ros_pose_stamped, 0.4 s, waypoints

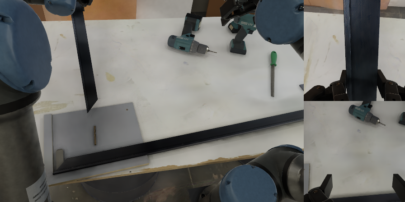R 377 -366 414, 46 0 -89, 0 -100 0, 87. L 737 78 249, 50 3 -87, 7 -100 1, 45. Camera -112 -4 763, 58 -18 -79, -19 -98 9
right_pose: {position: {x: 0.3774, y: -0.3661, z: 0.4140}, orientation: {x: 0.971, y: 0.002, z: 0.237, w: 0.002}}
right_gripper: {position: 0.0875}
left_pose: {position: {x: 0.7374, y: 0.0779, z: 0.2486}, orientation: {x: -0.965, y: -0.037, z: -0.259, w: 0.005}}
left_gripper: {position: 0.0452}

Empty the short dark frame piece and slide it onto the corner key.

left_pose: {position: {x: 0.7272, y: 0.1545, z: 0.1262}, orientation: {x: -0.992, y: -0.036, z: -0.119, w: 0.013}}
left_gripper: {position: 0.0044}
